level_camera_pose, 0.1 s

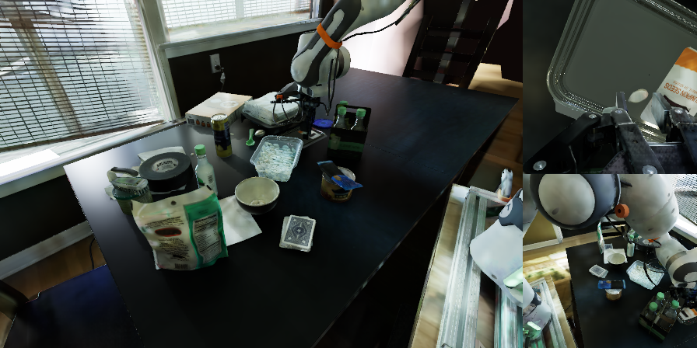R 159 456 874, 2 100 -1, 42 0 91, 30. Camera 480, -2 59 81, 100 4 0
R540614468502600499542500591030

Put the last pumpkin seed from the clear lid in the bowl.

R538616470500600499541501591031
